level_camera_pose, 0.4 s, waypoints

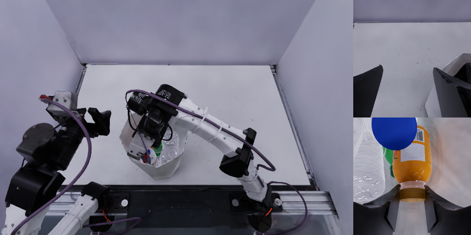R -90 627 327, -29 96 3, -89 -29 35, 38. L -249 497 320, 15 13 98, 99 -9 -14, 81. Camera 854, 0 86 51, 100 0 0
R477657332471596503411471535038 L438624330515513598599491486081

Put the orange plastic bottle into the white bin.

R478657332471596503411472535033 L438624330515513598599491486082
